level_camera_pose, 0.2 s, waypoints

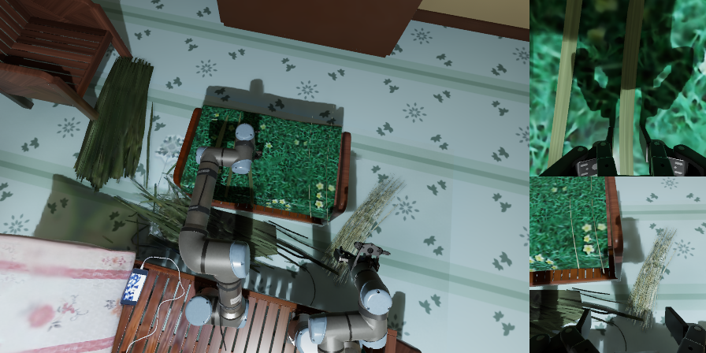R 329 1071 56, 10 89 45, 97 1 -24, 88. L -79 1295 512, 0 100 0, 100 0 7, 35. Camera 1696, 0 95 31, 100 0 0
R582768264510589545597501476088 L480824378500600500600500507035

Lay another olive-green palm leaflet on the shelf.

L480825378500600500600500507035
